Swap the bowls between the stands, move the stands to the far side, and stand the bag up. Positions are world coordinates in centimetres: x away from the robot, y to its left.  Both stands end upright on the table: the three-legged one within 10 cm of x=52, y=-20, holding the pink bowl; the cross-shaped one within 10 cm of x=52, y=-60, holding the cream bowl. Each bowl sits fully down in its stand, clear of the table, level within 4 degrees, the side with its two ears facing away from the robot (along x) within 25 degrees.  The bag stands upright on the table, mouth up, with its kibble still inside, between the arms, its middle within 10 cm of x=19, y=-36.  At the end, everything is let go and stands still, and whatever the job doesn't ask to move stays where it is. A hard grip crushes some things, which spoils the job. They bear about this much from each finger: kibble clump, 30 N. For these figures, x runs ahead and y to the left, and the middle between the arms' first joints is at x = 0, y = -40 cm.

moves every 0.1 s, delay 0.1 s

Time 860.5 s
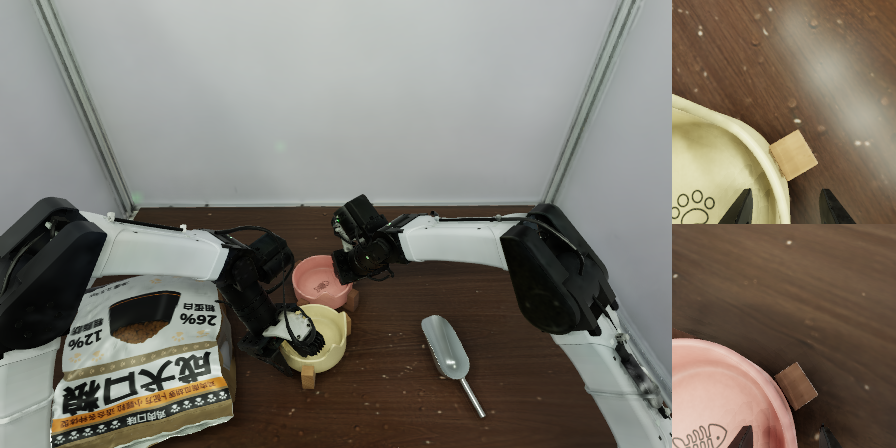C538 R505659410469577555591507541040 L488658354550583475444509417041

L500498500
R500497500 L500498500
R500498500 L500498500
R500497500 L500498500
R500497500 L500498500
R500498501 L500498500
R500498500 L500498500
R500498500500500500460 L500498500500500500460
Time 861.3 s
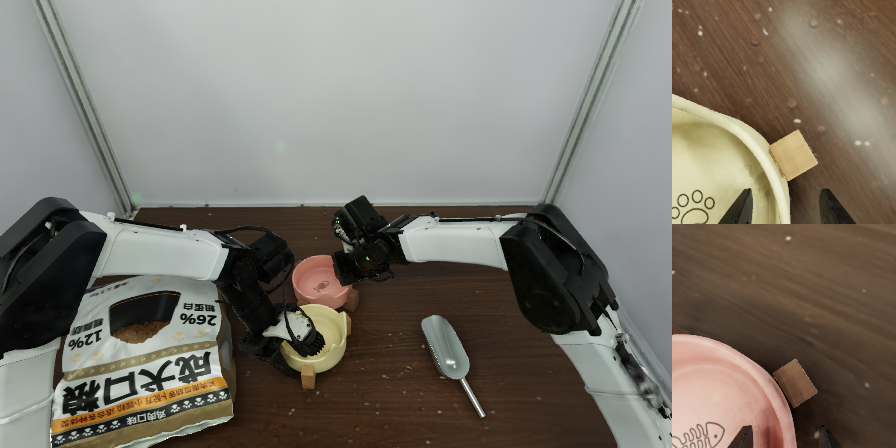C538 R505659410470578555591507541040 L488658354550583475444509417041

R500498500500500500460 L500498500500500500460
R501499500500500499478 L500498500500500500477
R500500498499499499488 L500499501499500500492
R500500498499499499488 L500499500499500500492
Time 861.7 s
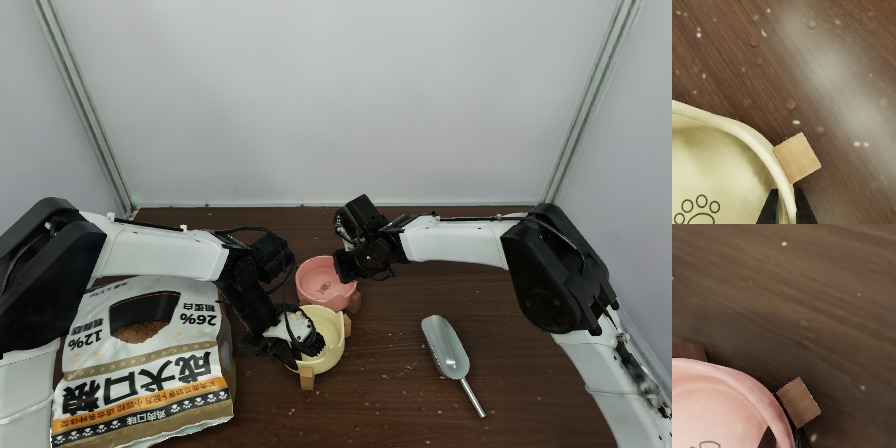C538 R505659411470577556591507540013 L488658354550583475444509418010

R500500498499499499488 L501498501500500499492
R500491498 L502498500
R500483498 L502498500
R500469499 L502498501
R498453501 L501498501
